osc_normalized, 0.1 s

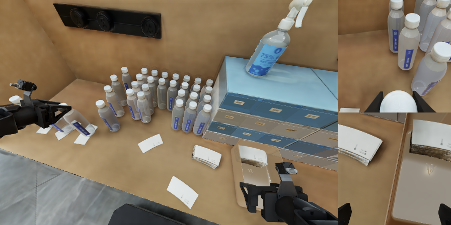R 489 -314 146, 56 14 -82, 25 -97 0, 94. L 543 398 223, 85 -13 -51, -15 -99 1, 31. Base. Camera 363 -51 571, 61 15 -78, 27 -96 3

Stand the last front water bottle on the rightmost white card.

[0.000, 0.000, 0.000, 0.000, 0.000, 0.000, -0.89, 0.010, 0.034, 0.002, -0.003, -0.012, 0.008, 0.76, 0.000, 0.000, 0.000]
